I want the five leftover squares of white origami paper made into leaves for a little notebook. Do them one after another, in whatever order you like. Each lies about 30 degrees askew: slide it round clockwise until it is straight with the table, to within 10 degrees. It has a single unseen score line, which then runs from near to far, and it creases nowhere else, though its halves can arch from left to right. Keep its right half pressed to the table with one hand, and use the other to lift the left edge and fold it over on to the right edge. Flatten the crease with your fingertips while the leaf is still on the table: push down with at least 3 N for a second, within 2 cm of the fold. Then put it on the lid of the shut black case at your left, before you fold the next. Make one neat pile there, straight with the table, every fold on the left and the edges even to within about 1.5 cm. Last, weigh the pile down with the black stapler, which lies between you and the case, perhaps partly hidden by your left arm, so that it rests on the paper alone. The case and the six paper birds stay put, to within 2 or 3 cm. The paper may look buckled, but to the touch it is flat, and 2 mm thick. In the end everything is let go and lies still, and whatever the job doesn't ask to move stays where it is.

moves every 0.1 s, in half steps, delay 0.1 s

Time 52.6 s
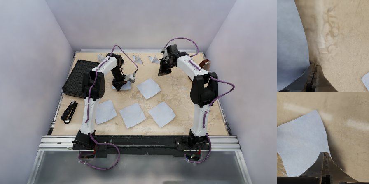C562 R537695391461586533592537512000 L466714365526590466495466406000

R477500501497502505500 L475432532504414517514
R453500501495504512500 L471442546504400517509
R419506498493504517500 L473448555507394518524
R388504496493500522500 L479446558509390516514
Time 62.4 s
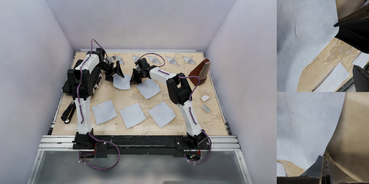C562 R483713383433572518574567507000 L467702383564577502577436502086

R515526487492502488500 L500508503
R515526487492500488500 L498508501
R515528487492500488500 L505494503500500484500
R515526487494502490500 L514478504501500467500
R515526487494502490500 L515472505502500459500
R515526487492500488500 L517470507503498458500
R515526487492500488500 L521480509502496466500
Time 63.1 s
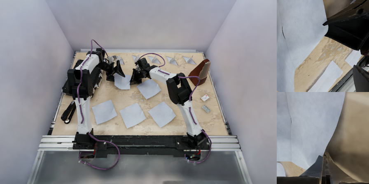C562 R483713383433572518574567507000 L470699383571570502570429501086

R515526487492502488500 L529488506502496472500
R515528487492500488500 L543500500501498480500
R515526487494500490500 L550506499501498486500
R515526487494500490500 L549516495499500490500
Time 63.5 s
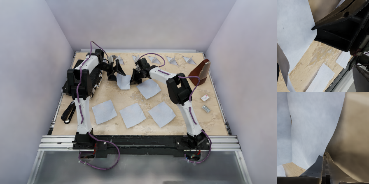C562 R483713383433572518574567507000 L472698384577563504563422502086

R515528487492502488500 L542520493501500492500
R515526487492502488500 L523524496500500494500
R515526487494500490500 L509528498
R514526485494500490500 L501526502
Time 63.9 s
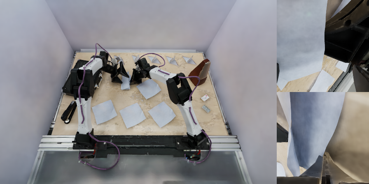C562 R483713383433572518574567507000 L478702383578562503562422501086

R515526487494500490500 L499532498
R509514492492500488500 L498532494495498497500
R502502496492500488500 L498528494493498498500
R509496495492498488500 L498520494494498500500
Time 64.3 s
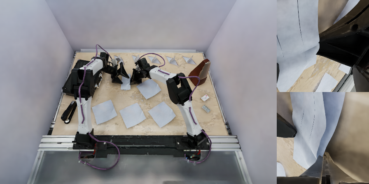C562 R483713383434573518575566507000 L478705383578562503562422501086

R513490494495496491500 L499518496497498503500
R544486493498498489500 L498518494495498504500
R575480496500500484500 L498520491494496508500
R607460498506504471500 L496518490492496515500
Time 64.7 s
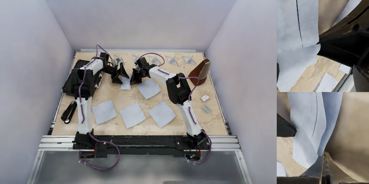C562 R483713383435575516576565505000 L478705383578562503562422501086

R631438505513506463500 L494516487490496522500
R632412518523508462500 L492512499496494535500
R624392528530508464500 L488508510501492547500
R600384527533506471500 L488504508510488563500
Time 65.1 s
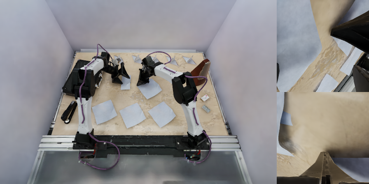C562 R499713382449584517586552503000 L478706383576565503565424502086

R582382527533504477500 L485500507517484575500
R561398522527502485500 L490492501524484580500
R548414519522502489500 L493484498528486581500
R533430517517500496500 L500474500528488566500
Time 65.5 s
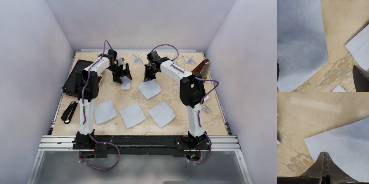C562 R512702384462588528592538505000 L480708383549587508587451499086

R520438514516500500500 L505468503529490552500
R512436514514498504500 L494480508522490534500
R506434513515500505500 L484490512515488521500
R505434515515500505500 L478494511512488511500
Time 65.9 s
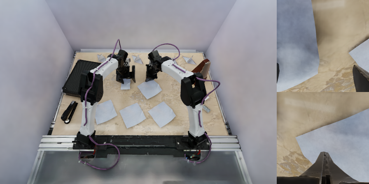C562 R515702384466590528594534505000 L484709381528595515596473494086

R503432516517500507500 L481498509508490506500
R502438514514500507500 L484494509508490503500
R500452513511500506500 L486484515511492501500
R499476508505500503500 L489484515511492501500
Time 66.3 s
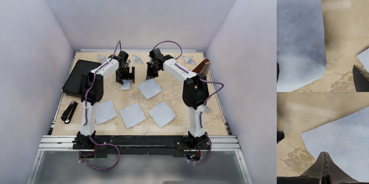C562 R515696385464588532593536507000 L483711381524596516597477495086

R497496505 L488482513510492499500
R495502504 L489480515510492499500
R495502504 L490478513510492499500
R495504504 L492478512508494501500
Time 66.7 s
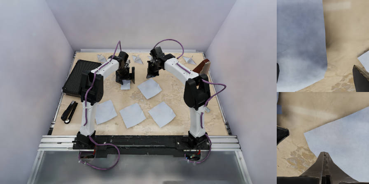C562 R516693386464587534593536508000 L483712381524596516597477496086

R497506503 L495480510508494501500
R497510500 L497484508507496499500
R497510500 L497494505
R499510498
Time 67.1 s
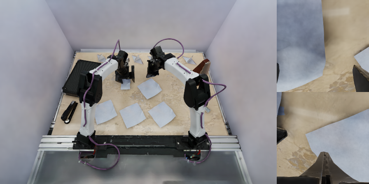C562 R516692386463586535593536508000 L482709382524595521597477497086

R499510498 L497506500
R499510498 L499506498
R499510498 L499506498
R500510500 L499506498
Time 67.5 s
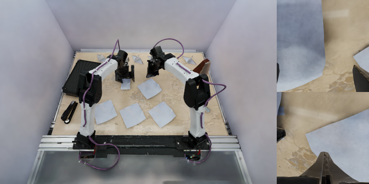C562 R516693386463586535593536508000 L482708382524595522597476497086

R500506500 L499506498
L500506497
L500506497
L500506497
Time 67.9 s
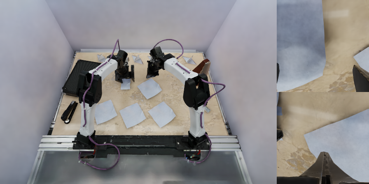C562 R516694386464587534593536507000 L482708382524595522597476497086

L500506497
L499512498
L497518500
L497524500
L497530500
L497538500
L499542498
L499542498
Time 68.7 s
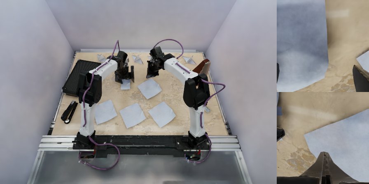C562 R516694386464587534593536507000 L482710382524595522597476497086

L499540498
L497534500
L499534498
L499534498
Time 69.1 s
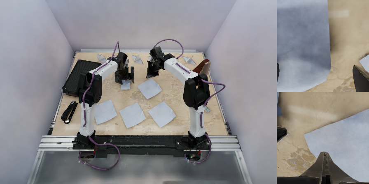C562 R516694386464587534593536507000 L482712382524595522597476497086

L499534498
L497534500
L499534498
L499534498
L497534500
L499534498
L499534498
L499534498
L499534498
L499534498
L499534498
L499534498
L500532500
L499534498
L499532498
L499534498
L500516494494500502500
L502498490493500504500
L493488492494500508500
L485478492494498511500
L480484504496498520500
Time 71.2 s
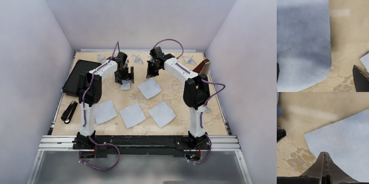C562 R516694386464587534593536507000 L481711381523595521597477498086

L478496508497500527500
L478506514498500534500
L474522512494502539500
L485530513494504536500
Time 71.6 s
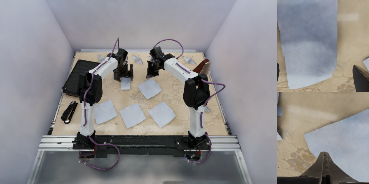C562 R516694386464587534593536507000 L478708385513596524599487500086

L500526518498506531500
L505526509498506523500
L504524502497506515500
L501528492496506511500
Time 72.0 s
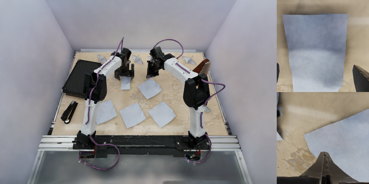C562 R516694386464587534593536507000 L477711389502597524600498500086

L499532493497506508500
L499538490495506507500
L502544487495506507500
L502542487494504505500
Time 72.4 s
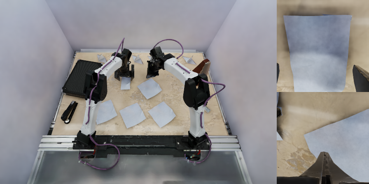C562 R516694386464587534593536507000 L476712388500597524600500500086

L503536492495504507500
L503528495497504505500
L503526495497504505500
L505526493497504505500
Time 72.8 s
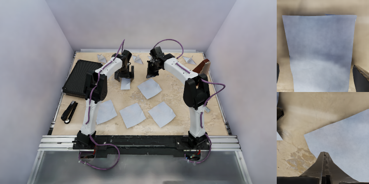C562 R516694386464587534593536507000 L476714388500597523600501500086

L505524493497504505500
L505524493497504505500
L505522493495504504500
L505516493497504503477
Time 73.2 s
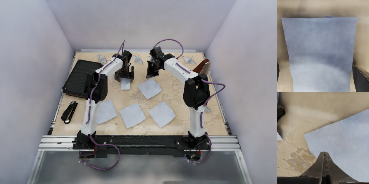C562 R516694386464587534593536507000 L476715388499597523600501500086

L503512495498504501477
L500512494497502503483
L495510494496500501495
L495510494496500501495
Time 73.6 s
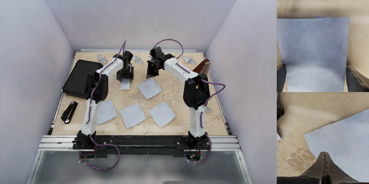C562 R516694386464587534593536507000 L477716388499597523600502498069

L495510494497500503495
L494500487493500504505
L490490479488500505500
L489472478488502505500
L489452478488502505500
L482428489496502501500
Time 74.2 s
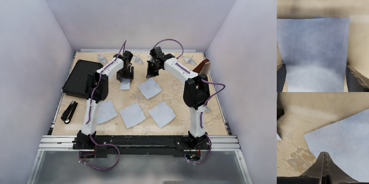C562 R516694386464587534593536507000 L477715387498598521600503497069

L477406507504498499500
L482416513507498496500
L485424513509498495500
L487438509507498496500
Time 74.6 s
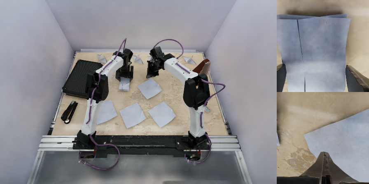C562 R516694386464587534593536507000 L476711386497598518600504496069

L487444506507496496500
L488444510507496496500
L489444512509496495500
L490446513509496495500
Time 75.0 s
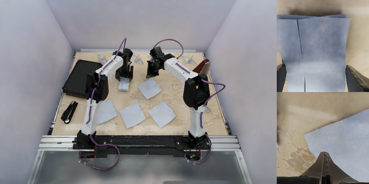C562 R516694386464587534593536507000 L476710385496598517600505495069

L494454511509496495500
L500464506507498496500
L504478502
L506494500
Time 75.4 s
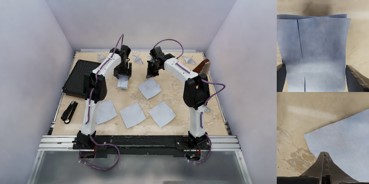C562 R516694386464587534593536507000 L474704387497598521600503497069

L504506499
L504510499
L503510500
L503510500
L502510499
L502510499
L500510500
L500510500
L500510500
R508498493503498500500 L475492492496504501500
R515496487504496502500 L450476485493510501500
R532498467504496502500 L410450485497510500500
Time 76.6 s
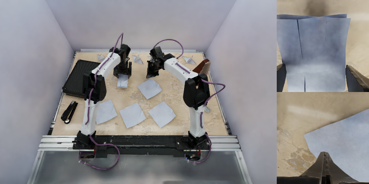C562 R516694386464587534593536507000 L473702387498598522600503497069

R549498447504494502500 L372422486500510500500
R561494439504494502500 L339416485504508499500
R561490442505494503500 L329420486509508498500
R558492442505494503500 L326456470502510499500
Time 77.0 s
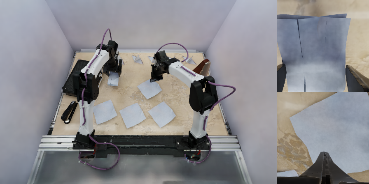C562 R523694377465588533593535507000 L454695387498598522600503498069

R556500439504492505500 L332486468497510500500
R556506433503492503500 L339506473497510500500
R556506433503492503500 L343510474499508498500
R556506433501490502500 L361504480502508499500
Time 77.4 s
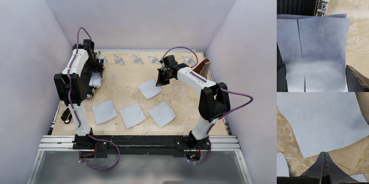C562 R532693369464587533593535508000 L428692383497598520600503500069

R556506433501490502500 L379494485506506498500
R556508430500490503500 L410490496509506498500
R558514426500490503500 L432490503510506499500
R557514425498490501500 L470498508507508499500
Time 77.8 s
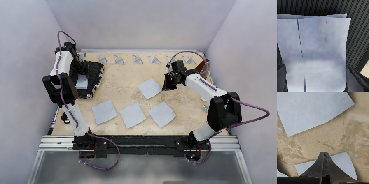C562 R542692358464587534593535509000 L403694379496598518600503505069

R555514423497490503500 L494506508507510499500
R552514426497490503500 L505512509506508498500
R552518423494490502500 L508516506503508497500
R545522427491492502500 L508514503503506497500
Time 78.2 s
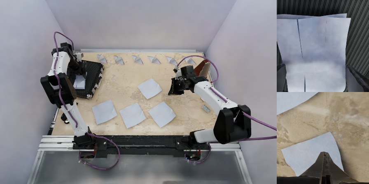C562 R551691350463585537593536511000 L400695379496598520600503504069

R538522433490492501500 L508514503503506497500
R528524444490494501500 L508516501500506497500
R521524450490494501500 L509516498500506497500
R510524460490494504500 L510510499500506497500
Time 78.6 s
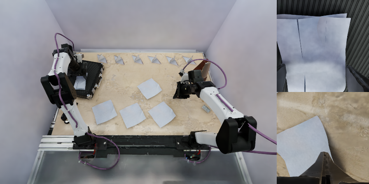C562 R557691345463585537593536511000 L400696379496598520600503504069

R504522468490494504500 L509510498500506497500
R499522472490494504500 L508506501500506497500
R498522473490494504500 L508506501500506497500
R498522473489494502500 L508506501500506497500
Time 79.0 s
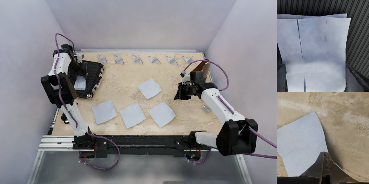C562 R559691343463585538593536511000 L400697379496598520600503504069

R498522473489496502500 L508506501500506497500
R498520476491496502500 L507506499
R500514484493498501500 L507504499
R499506493 L504502499
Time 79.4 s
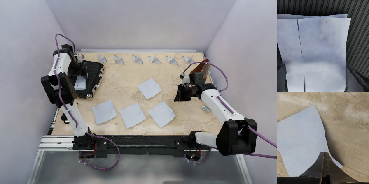C562 R559693341462586534592536512000 L401697379497598520600502502069

L504500502
hold
hold
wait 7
L502500493499500498518
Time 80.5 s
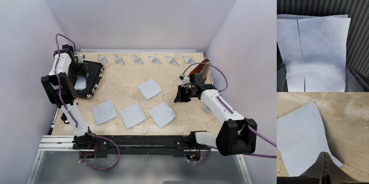C562 R559694339461586532592537512000 L401698380498598520600502501069

L502500487496500498518
L504488483493500498515
L504474480493500498500
R500498503 L501450502503502500500
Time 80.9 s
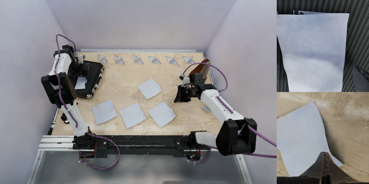C562 R559694339461586532592537511000 L402698379499598519600501501086

R500498503 L496426530514504501500
R501498504 L525432510517514498500
R501498504 L557454474513524494500
L593482427505532490500
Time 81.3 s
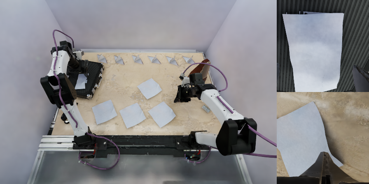C562 R559694339461586532592537512000 L402692380499597524600501499086

L611486415506538489500
L612482422512538490500
L609484430515538490500
L606490433514538488490
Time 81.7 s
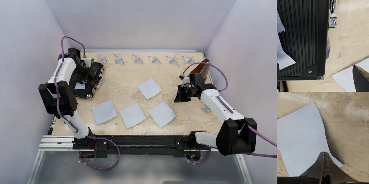C562 R559694340461586533592537512000 L418691366507597521598496483086

L607496431512538487490
L607498431511536488476
L607498429511536488483
L609496430512534487472
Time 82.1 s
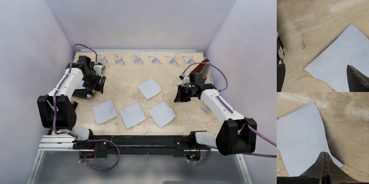C562 R559694340461586533592537512000 L437691351518596522592492461066

L609496430511534485483
L609498430510532487472
L612498430508530485483
L612502427508528485472
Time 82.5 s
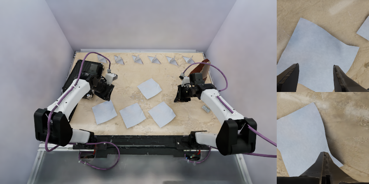C562 R559694340461586533592537512000 L454691338527594522580491441034

L612502427508528485483
L613500429508528485477
L613498432507528486488
L607500434507526486494
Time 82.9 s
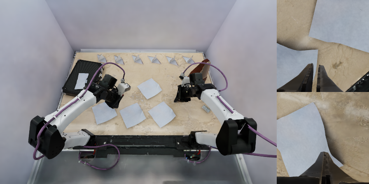C562 R559694340461586533592537512000 L471691324537591519565489425003

L600504435505524488500
L584504444505520490500
L574502454506518492500
L556502470506512495500
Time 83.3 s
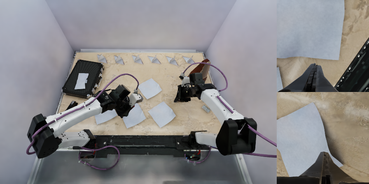C562 R559694340461586533592537512000 L486692311545589512549487414000

L544506481505508496500
L526508496
L515510505
L508510509500494503500
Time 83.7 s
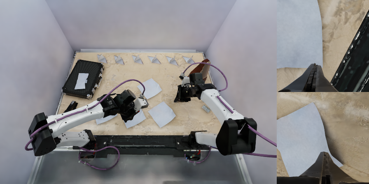C562 R559694340461586533592537512000 L492691306549587510541487410000

L506510510500494503500
L505510509500494503500
L505508509500494503500
L505506509
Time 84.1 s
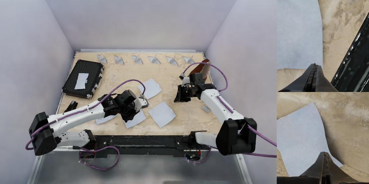C562 R559694340461586533592537512000 L493692307548587510543487410000

L504502507
L504498505
L503496503
L503496503
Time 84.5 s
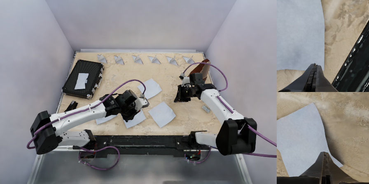C562 R559694340461586533592537512000 L493693307547588511544487411000

L501496502
L501496502
L501496502
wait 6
L508510488493506501500
L513522475486510502500
L516550460474516507500
L515570447466520513500
L514576443465520514500
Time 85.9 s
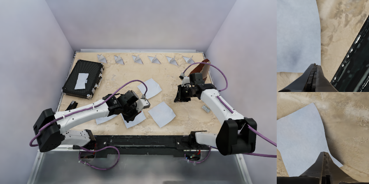C562 R559694340461586533592537512000 L494696305544589504543483411000

L511574443468520515500
L513558454475518508500
L515546466481516503500
L510542475487512500500
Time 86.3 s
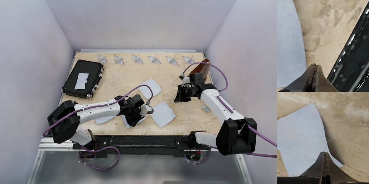C562 R559694340461586533592537512000 L496707299536592489539474412000

L503544482490510501500
L496542483492508499500
L487544482491508502500
L477542480491508505500
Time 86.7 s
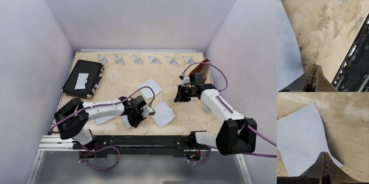C562 R559694340461586533592537512000 L498712299537592486536472411000

L472540482491508505500
L465532490491510505500
L461524494491514505500
L456518504491520505500
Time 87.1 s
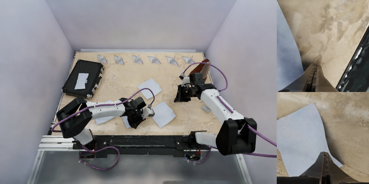C562 R559694340461586533592537512000 L498715299536592484534471410000

L448516508491526508500
L442516513492532509500
L439514518495536512500
L439514521495540512500
